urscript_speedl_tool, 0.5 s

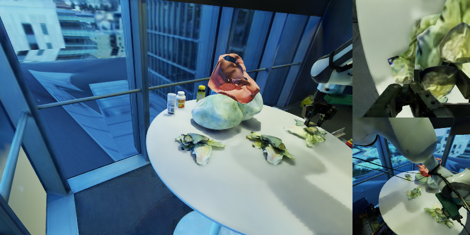R 680 397 708, 0 100 -1, -100 0 9, 54. Camera 444, 2 48 88, 100 -5 0

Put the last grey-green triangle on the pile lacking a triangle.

speedl(in_tool([0.000, -0.001, -0.005, 0.01, -0.01, 0.00]), a=5)
rq_move(63)
